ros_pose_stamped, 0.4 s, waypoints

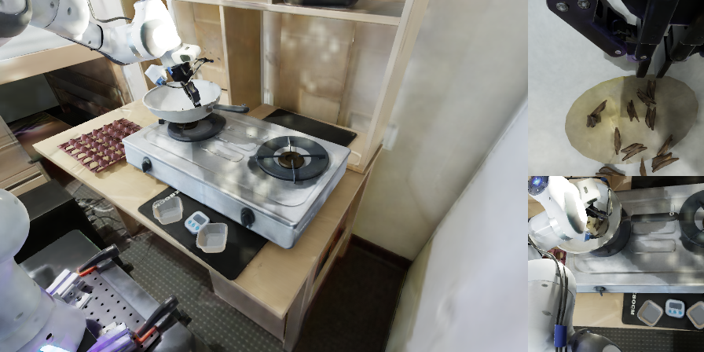R 701 268 177, 21 -15 -97, -40 -91 5, 13. Camera 101 -466 624, 61 44 -65, 58 -81 -1
pose: {position: {x: 0.7005, y: 0.2682, z: 0.1771}, orientation: {x: 0.971, y: -0.201, z: 0.117, w: 0.051}}
gripper: {position: 0.0126}

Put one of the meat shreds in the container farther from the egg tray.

pose: {position: {x: 0.6773, y: 0.2877, z: 0.1839}, orientation: {x: 0.998, y: 0.039, z: 0.042, w: -0.021}}
gripper: {position: 0.0124}
